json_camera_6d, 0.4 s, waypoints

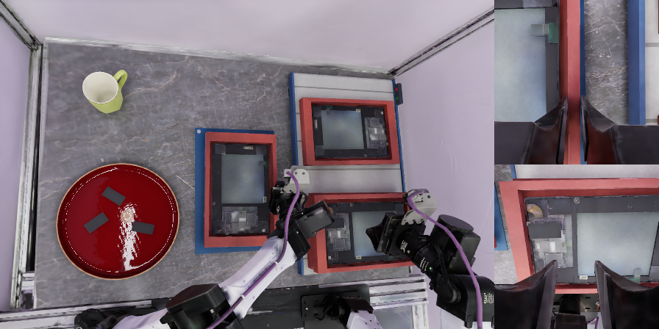R 324 162 755, -21 -37 90, 97 1 23, 39. L 84 73 890, -14 -63 76, 98 3 21, 12. Camera 900, 23 -13 -96
{"right": {"position": [0.324, 0.162, 0.755], "rotation": [0.099, -0.929, -0.356, 0.972, 0.014, 0.234], "gripper": 0.039}, "left": {"position": [0.084, 0.073, 0.890], "rotation": [0.151, -0.773, -0.617, 0.978, 0.025, 0.208], "gripper": 0.012}}

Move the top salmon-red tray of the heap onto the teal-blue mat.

{"right": {"position": [0.324, 0.162, 0.755], "rotation": [0.099, -0.930, -0.355, 0.972, 0.014, 0.234], "gripper": 0.040}, "left": {"position": [0.074, 0.064, 0.896], "rotation": [0.137, -0.738, -0.661, 0.973, -0.026, 0.230], "gripper": 0.028}}
